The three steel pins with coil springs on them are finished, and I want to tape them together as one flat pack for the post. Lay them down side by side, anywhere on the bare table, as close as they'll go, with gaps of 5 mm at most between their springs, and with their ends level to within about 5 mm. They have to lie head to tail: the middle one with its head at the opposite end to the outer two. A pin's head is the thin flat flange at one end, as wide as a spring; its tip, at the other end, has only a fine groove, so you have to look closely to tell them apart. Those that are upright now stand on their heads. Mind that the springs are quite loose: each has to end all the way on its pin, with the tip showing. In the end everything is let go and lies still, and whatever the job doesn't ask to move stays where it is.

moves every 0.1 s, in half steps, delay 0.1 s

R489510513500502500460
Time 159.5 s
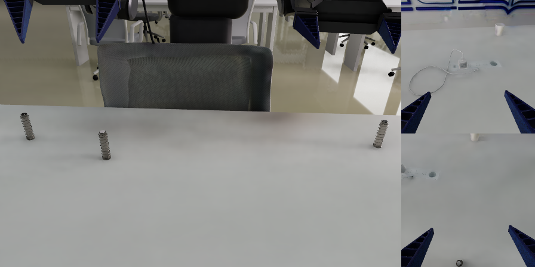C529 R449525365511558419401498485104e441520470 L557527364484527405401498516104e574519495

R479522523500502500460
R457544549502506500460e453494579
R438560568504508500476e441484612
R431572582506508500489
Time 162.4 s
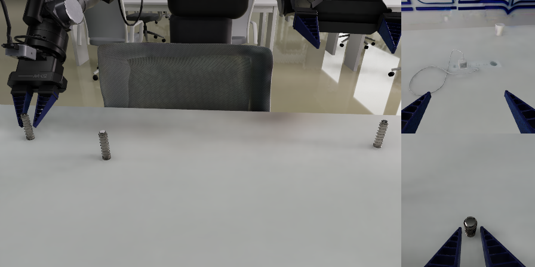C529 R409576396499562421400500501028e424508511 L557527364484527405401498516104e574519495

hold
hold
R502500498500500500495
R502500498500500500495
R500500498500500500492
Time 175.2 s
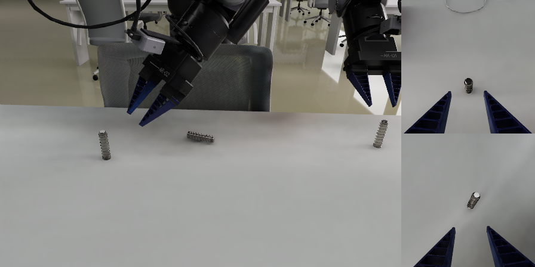C529 R468565383435567464441486580045e455486418 L594563397498561420400499502047e595499514

R478496495476518499500e506490496 L506504504
R490496499488508501500e510484491
R498494492
hold
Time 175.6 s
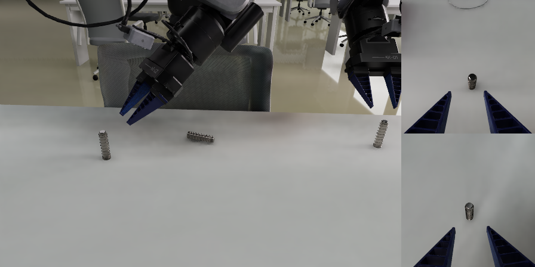C529 R464565382431562462452500588045e456486418 L595564397498561421400500502047e596499515

hold
hold
hold
hold
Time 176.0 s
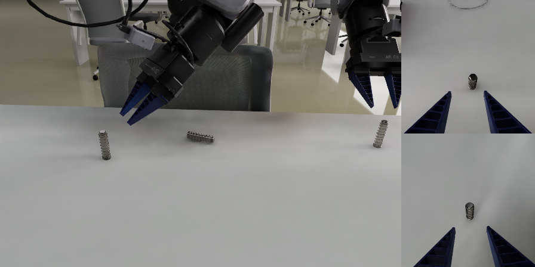C529 R464565382431562462451500587045e456486418 L596564397498561421400500502047e597498514

hold
hold
R494506496500500500495 L498508496500500500493
R488512493500500500495 L496516492500500500493
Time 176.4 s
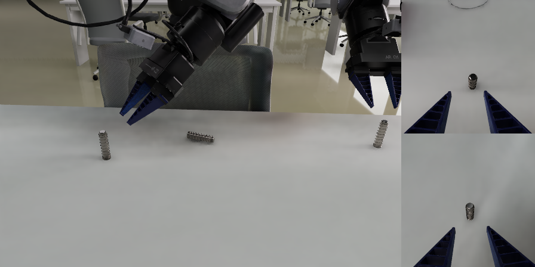C529 R464565382431562462451500587044e456486418 L596565397498562421400500502046e597498514

R475526487 L489528483
R467536486e500496498 L487538477
R467534488500502502486e502494496 L489536477500500500486
R473524482498500502486 L493530478500500500486
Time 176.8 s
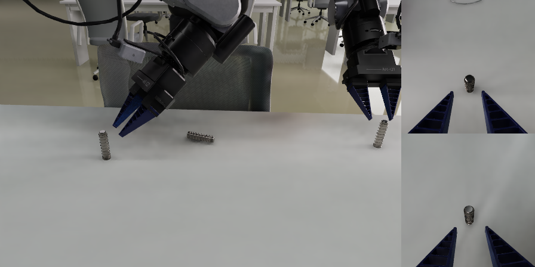C529 R459571380431562462452500588037e455486418 L594571394499562421400500502038e595503510

R481522489500500500493 L495522480500500500493
R482518493 L497518482
R486512495 L499510486
R490510497 L499506490
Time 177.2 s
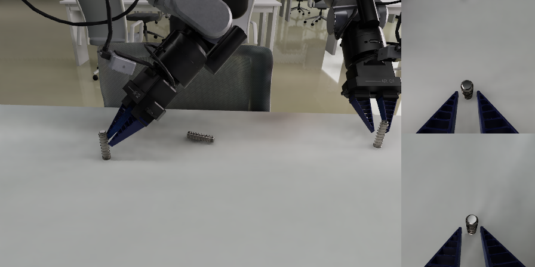C529 R456574377431562462452500587028e455487418 L593575391499562421400500502028e594506506

R494506498 L498504494
L498500498
hold
hold
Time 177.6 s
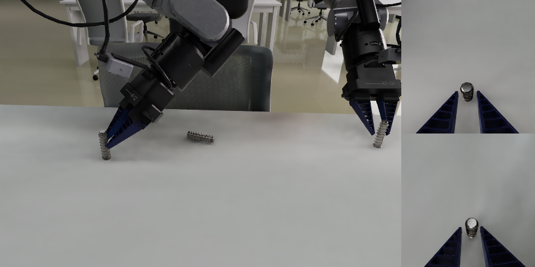C529 R455575377431562462452500588028e454487418 L593576390499562421400500502028e594506505

L498500498
L498500496
R500500500500500500495 L500500496498500500495
R500500500500500500495 L500500498500500500495
R500500502500500500492 L500502502500500500492
R500500502500500500492 L500500500500500500492
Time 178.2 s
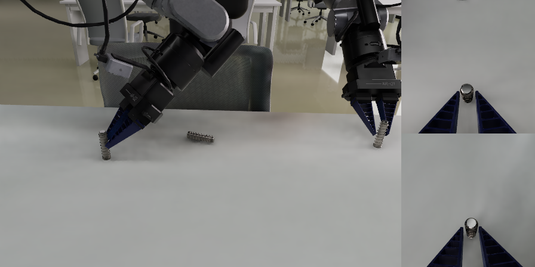C529 R455575377431562462452500588022e454487418 L593576389499561421400500502023e594507505

R500500500500500500492 L500502500500500500492
R500500500500500500493 L500502502500500500492
R500500500500500500493 L500502500500500500493
R500500500500500500495 L500502500500500500495
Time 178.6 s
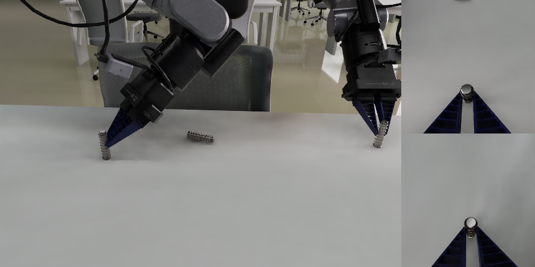C529 R455575377431562462452500587016e454487418 L593576389499561421400500502016e594507505

R500500500500500500495 L500500500500500500495
R498498498504504494506 L498500498508502500506
R496496496507506486500 L498500498516506499500
R496496492513510475500 L500496492526510498500
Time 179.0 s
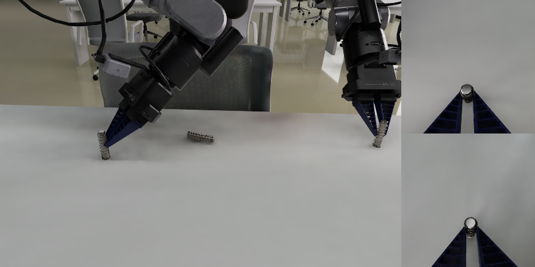C529 R454575377432565465453500588016e452486418 L593576389498565424400500503016e596506503

R496496494516514469500 L499498488534514498500
R492496492516518461500 L495496482542518496500
R490498493517518453500 L495498482548520493500
R486500495517520449500 L495498480552520491500
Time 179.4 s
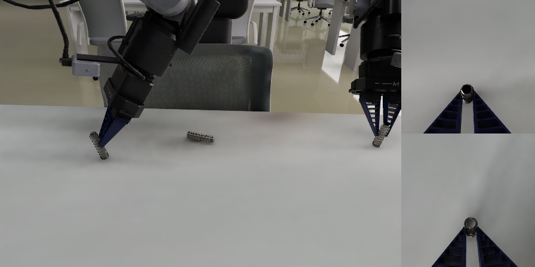C529 R452575376445580478461499592016e440481415 L593576388493581442401500512016e606503490

R486504497517522447500 L497502480553522487500
R486506499515522447500 L495502478551522485500
R482506497511524447500 L495504480551520485500
R482508501508524459500 L493504482539520488500
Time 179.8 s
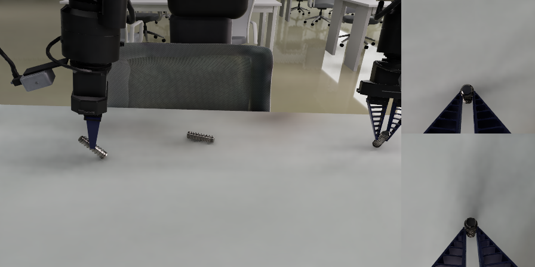C529 R449576376478598495475499597016e421476420 L591577385494598479404500528016e610499460

R482508501504524474500 L491504483525518490500
R488510503501520486500 L489510491512518493500
R484512503500520496500 L489510491502518498500
R488512509500520500500 L490512495500518500500
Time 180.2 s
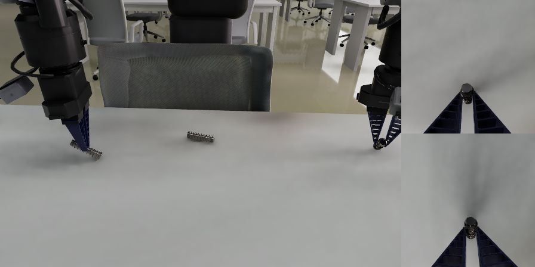C529 R446578376500600500493500600016e412477426 L589579382500600500410500544016e601497441

R489514511500518500500 L490512495500518500500
R493514510500514500500e493516512 L490510497500516500500
R493512510500514502500e497516512 L492510496500512500500
R498508508502510500500 L494508498500510500500
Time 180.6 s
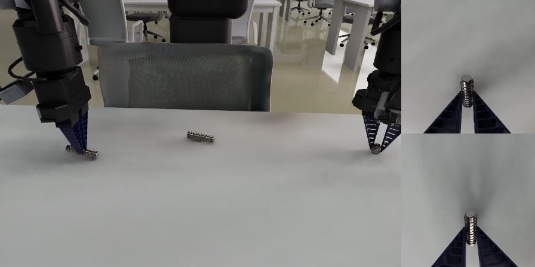C529 R444580377500600500506500600016e411479428 L587581381500600500416500555016e600497440

R500508508502506500500 L494506500500508500500
R500506506 L496504500
R500504504 L496502500
R500502504
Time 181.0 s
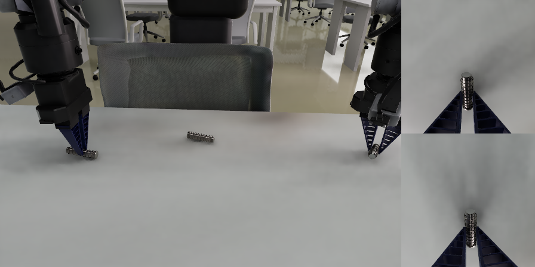C529 R443581378500600500510500599016e410480428 L587582381501600500419501559016e600497440

R502502504
hold
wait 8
R500490500500500496490
R500480498500500492490
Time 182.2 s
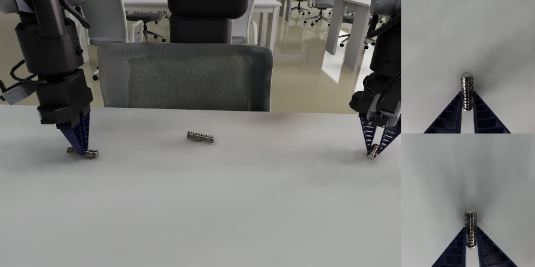C529 R444581379500600501510499600016e410480429 L586582381500600500419500559016e599497440

R508464496497502478490
R520454495494504468490
R530458498494506460490
R546462499493506454490
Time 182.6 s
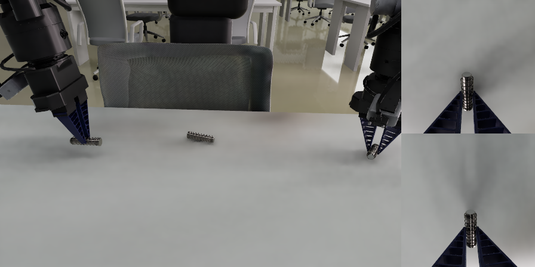C529 R447574379518598499511499599015e404478433 L586582381500600500419500559016e599497440

R560474502494510466490
R578480505495512476490
R607486512500512492490
R621492515502516506490
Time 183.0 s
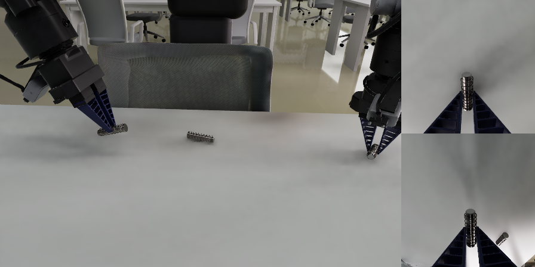C529 R461570381538592494519498598015e401480438 L586582381500600500419500559016e599497440

R637488516498512508490e550530467
R633492516499510510490e566542466
R621496513501512510490
R607498510503510510490
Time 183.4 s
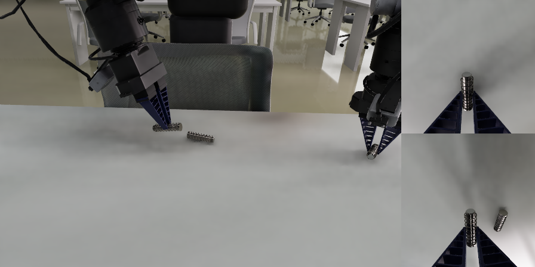C529 R488570385530595491531499595015e412486432 L586582381500600500419500559016e599497440

R570500506502506508490
R540502500500504506490
R514502495
R506496494
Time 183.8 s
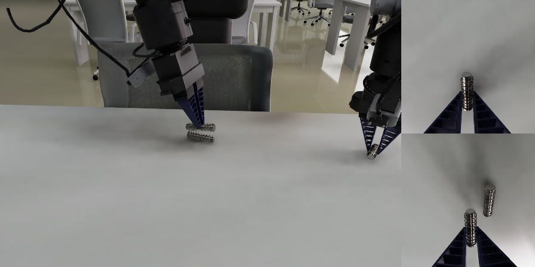C529 R501571387525597492536498593015e423490426 L586582381500600500419500559016e599497440

R497496490
R498496492
R500496494
R500496494
R500496494
R500498496
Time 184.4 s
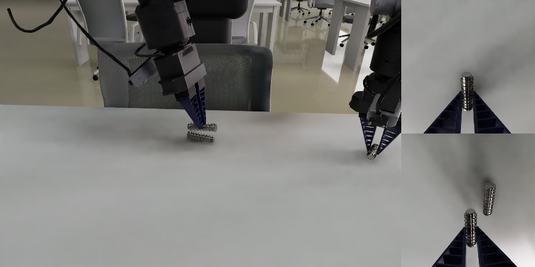C529 R501571387524597492536499593015e424490426 L586582381500600500419500559016e599497440

R498498498
hold
hold
hold
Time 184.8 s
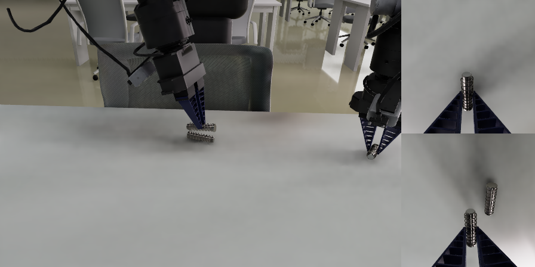C529 R501571386524597492536499593015e424490426 L586582381500600500419500559016e599497440

hold
R498508502
R492518502
R486536507
R482548507502500504490
R488546507505500512490
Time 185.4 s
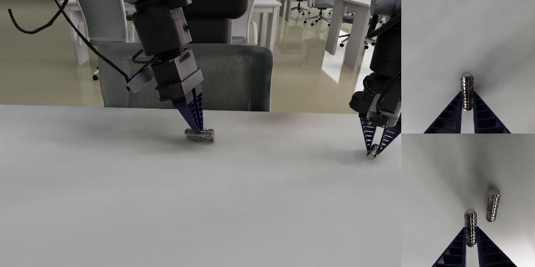C529 R500575387524597491536499593015e424491427 L586582381500600500419500559016e599497440

R496536504507500518490
R500520500505500514490
R498512498503500510490
R498506500502500506490
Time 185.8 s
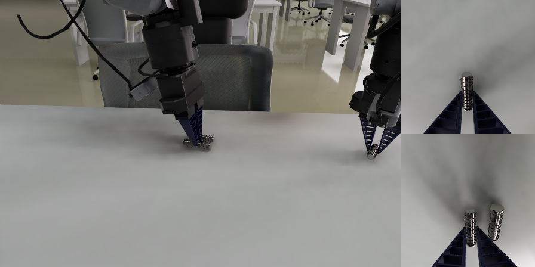C529 R499581387515599495535499594015e430492425 L586582381500600500419500559016e599497440

hold
R498504502
R498504502
R498504502
R498504502
R498502502
R498502502
R498502502
R498502502
R498502502
R498502502
hold
R498498502500500498490
R498494502498500496490
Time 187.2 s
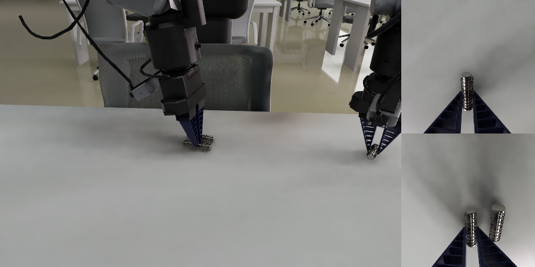C529 R499582387514599495535500594015e431492425 L586582381500600500419500559016e599497440

R498486502495500490490
R498478500495500484490
R496486500495500488490
R496498502498500494490
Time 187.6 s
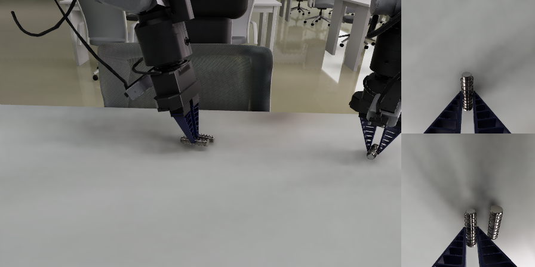C529 R497580388520598493535499594015e426492426 L586582381500600500419500559016e599497440

R502508500502500504490
R504512498505500512490
R508506496503500510490
R502504496502500508490
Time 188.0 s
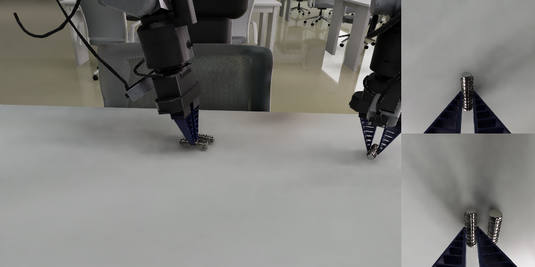C529 R497581388516599495535499594015e428492426 L586582381500600500419500559016e599497440

hold
hold
hold
hold
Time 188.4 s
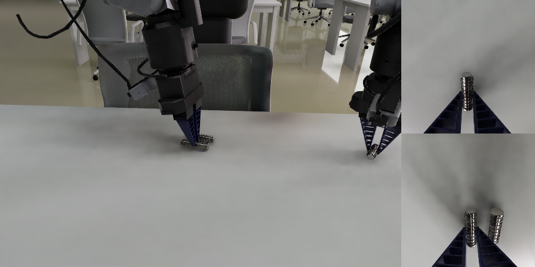C529 R498582388514599496535499594015e430492425 L586582381500600500419500559016e599497440

R498502500500500502514 L500500500500500500490
R498502500500500502509
R500500498498500500505
R504496496
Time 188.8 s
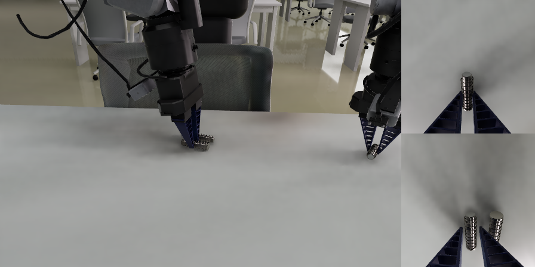C529 R497582388512599496535499594025e430492425 L586582381500600500419500559016e599497440

R502498500
hold
R502494500 L500492500502500498490
R502490500 L500482500506500496490
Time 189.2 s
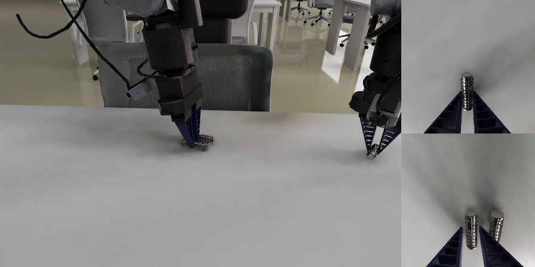C529 R497582388513599496535500594024e430492425 L586582381501600500419500559016e599497439

R498476498 L482462501512510491490
R498464498 L464450506517518485490
R478452497500496502500 L427456512515534485490
R456446499500494504500 L401464518511546487490
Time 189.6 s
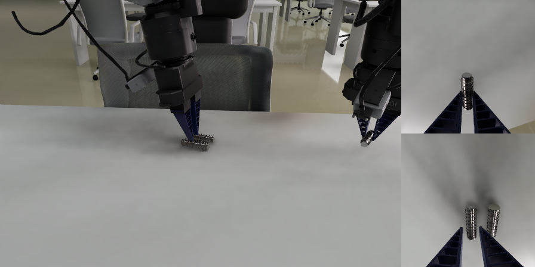C529 R496577388512599496535499594024e427489424 L581574383509599510425500566015e595495434

R424448497500490506500 L385478525506554492490e460492466
R406452502500484506500 L381488525502558496490e464490468
R392456498500486508500e430470528 L381496527500560498490
R394458502500486508500e436474534 L377496527500560500490
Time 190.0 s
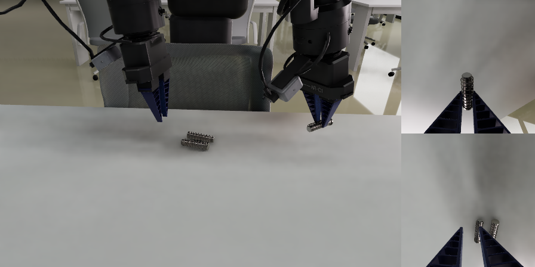C529 R479566388508600498527500596024e415482426 L557571389518598509456500590015e586494427

R394462504502486506500 L379496527500558500490
R394462502502484506500 L379496527498558500490e432486466
R400466500500488508500 L383498527498556498490e428478464
R412468501500490508500 L387498523498556498490
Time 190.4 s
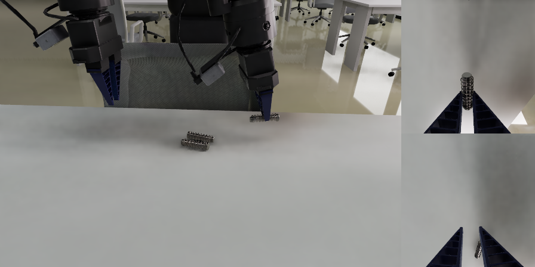C529 R456558388503600499515500599024e403474432 L531571396520598501497500600015e572495422

R442478503502492504500 L399502522500548498490
R464486502502496502500e487496515 L413504517498540496490
R482494501e494504508 L440504510498528498490e447472483
R494500498 L462502506498518498490e467466480
